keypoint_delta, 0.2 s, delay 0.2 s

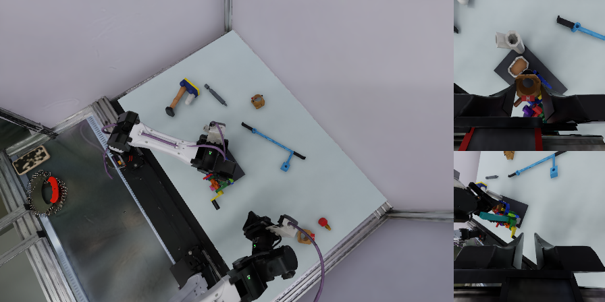R 93 765 -22, 14 58 80, 76 46 -46, 24. L -55 849 226, 11 78 62, 98 2 -20, 55. Camera 955, 0 97 26, 100 0 0

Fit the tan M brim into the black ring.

R500500500496498502503502498 L499501502485502500511503493
